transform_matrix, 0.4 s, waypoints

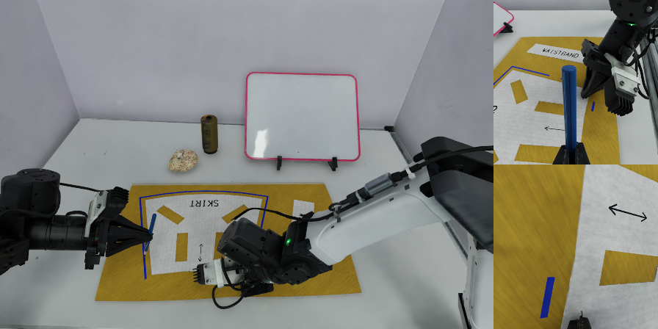R 192 -7 17, 50 33 -80, 82 12 56, 0. L 180 168 146, 18 -93 -32, -98 -16 -7, 6. Camera -178 16 620, 76 -6 -65, -5 -100 4
right matrix: -0.282 0.822 0.495 0.192 0.936 0.122 0.330 -0.007 0.210 0.557 -0.804 0.017; gripper: 0.000
left matrix: -0.016 -0.984 0.176 0.180 -0.326 -0.161 -0.931 0.168 0.945 -0.072 -0.318 0.146; gripper: 0.006

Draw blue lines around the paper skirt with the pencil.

right matrix: -0.310 0.801 0.513 0.193 0.909 0.090 0.408 0.011 0.280 0.592 -0.756 0.053
left matrix: 0.055 -0.989 0.135 0.171 -0.344 -0.146 -0.928 0.173 0.937 0.004 -0.349 0.136; gripper: 0.000
